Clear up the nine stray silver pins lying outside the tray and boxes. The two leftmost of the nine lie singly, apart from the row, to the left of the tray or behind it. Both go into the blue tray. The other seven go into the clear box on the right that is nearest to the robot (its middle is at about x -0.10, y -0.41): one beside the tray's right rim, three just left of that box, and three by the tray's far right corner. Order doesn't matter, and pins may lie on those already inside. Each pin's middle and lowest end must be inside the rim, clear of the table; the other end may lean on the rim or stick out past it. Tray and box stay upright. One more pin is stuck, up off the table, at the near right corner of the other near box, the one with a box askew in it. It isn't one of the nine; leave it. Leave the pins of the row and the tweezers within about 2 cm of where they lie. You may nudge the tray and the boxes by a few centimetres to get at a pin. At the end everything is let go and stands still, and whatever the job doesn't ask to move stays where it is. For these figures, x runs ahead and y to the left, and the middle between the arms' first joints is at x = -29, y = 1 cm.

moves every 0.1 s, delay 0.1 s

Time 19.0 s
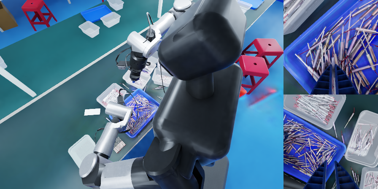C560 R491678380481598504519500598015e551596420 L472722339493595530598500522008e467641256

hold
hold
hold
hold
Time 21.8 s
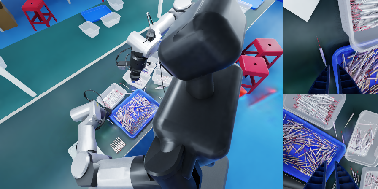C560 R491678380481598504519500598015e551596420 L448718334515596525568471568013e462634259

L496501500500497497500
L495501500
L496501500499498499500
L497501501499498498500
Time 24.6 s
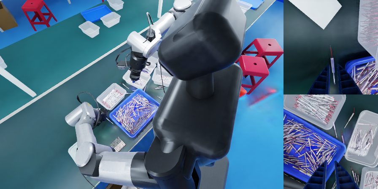C560 R491678380481598504519500598015e551596420 L443725334520594526559467574013e464635267

L501505500
L501505500
L501506500
L502506500
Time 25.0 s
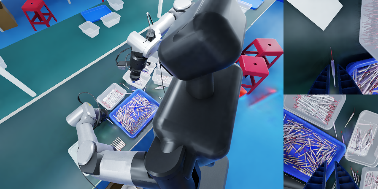C560 R491678380481598504519500598015e551596420 L443727335520594526559467574013e464635268

L501506500
L501506500
L501505500
L501504499
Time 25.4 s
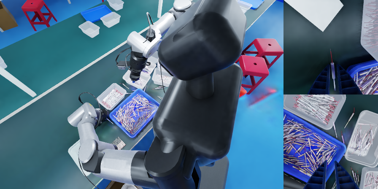C560 R491678380481598504519500598015e551596420 L444729335520594526559467574013e465636270

L500502499
L500502499
L501502499
L501502499
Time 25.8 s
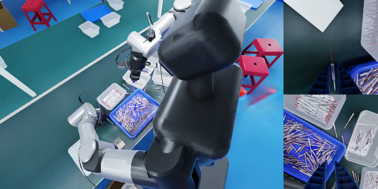C560 R491678380481598504519500598015e551596420 L444729335520594526558467574012e465636270

L501502499
L501502499
L501502499
L501502499
L501502499499499500487
L501502499499499500487
L501501499500500500495
L501501499500501500495
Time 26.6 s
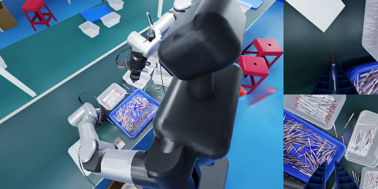C560 R491678380481598504519500598015e551596420 L444729335520594526558467575005e465636269

L501501499500500500495
L504490493
L508479487
L512471482
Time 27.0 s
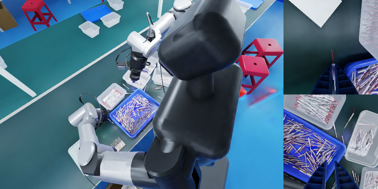C560 R491678380481598504519500598015e551596420 L446725333520594526557467575005e464635264

L518467482
L517479490
L514493498
L514498501
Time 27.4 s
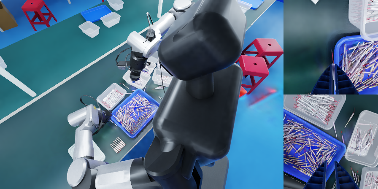C560 R491678380481598504519500598015e551596420 L453717329520594526558467575005e461633253

L513498501
L512497502
L512497502
L507498500
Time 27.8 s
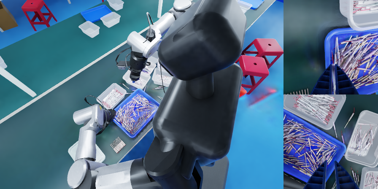C560 R491678380481598504519500598015e551596420 L459716330520594526558467575005e462633252

L507500500
L509501501
L511501502
L510501502
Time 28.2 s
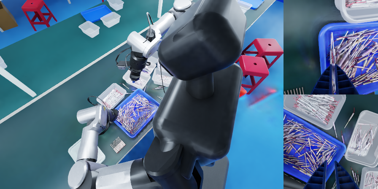C560 R491678380481598504519500598015e551596420 L463716330520595526558467575005e462634251

L509501503
L508500503
L507500502
L505501501
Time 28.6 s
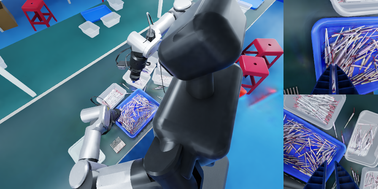C560 R491678380481598504519500598015e551596420 L466717331520595526558467575005e462635252

L505503501
L505503502
L505502502
L504502501
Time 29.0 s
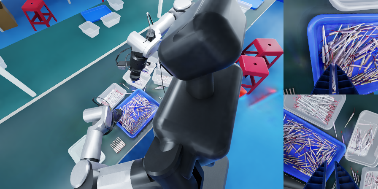C560 R491678380481598504519500598015e551596420 L468718331520595526558467575005e463636252

L503502501
L504502501
L504502502
L503502501
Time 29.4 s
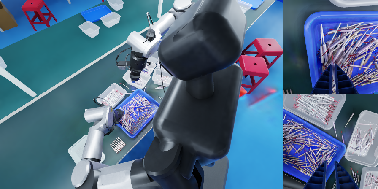C560 R491678380481598504519500598015e551596420 L469720331520595526558467575005e463636252

L502502501
L502503501
L503503501
L502503500
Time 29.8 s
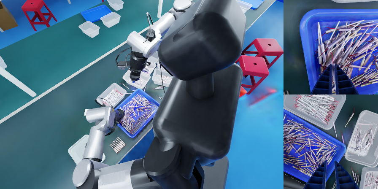C560 R491678380481598504519500598015e551596420 L470721331520595526558467575005e464637252

L502503501
L501501501
hold
hold
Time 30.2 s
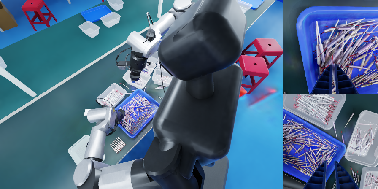C560 R491678380481598504519500598015e551596420 L471722332520594526558467575005e464638252

hold
R499506501500499500507 L499500500500500500525
R497511502500498500507 L499500500500500500525
R497515503500498500500 L499500500500500500518
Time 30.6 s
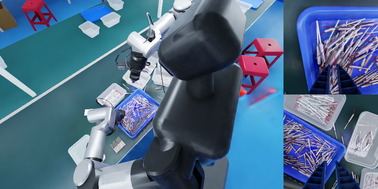C560 R491680380480598504518500598021e551597420 L471722332520595526558467575026e464638252

R497515502
R499512501500499500500
R498511501500498501500 L499495500
R497513502 L499490499
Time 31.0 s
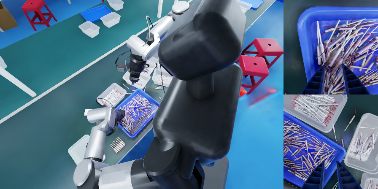C560 R489684381479598504515500599021e551600420 L471721332520594526558467575029e464637252

R497515503500499501500 L498488498
R497515503500498501500 L498488498
R498516502 L497488498
R497515502499498500500 L497488498
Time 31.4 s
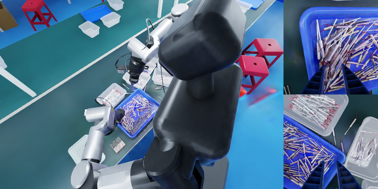C560 R488690383477597503513500599021e551602420 L471717331520594526558467575029e463635250

R497514502 L496488495
R498514503500499501500 L496488493
R498515502 L495488493
R498515502500498500500 L495487493
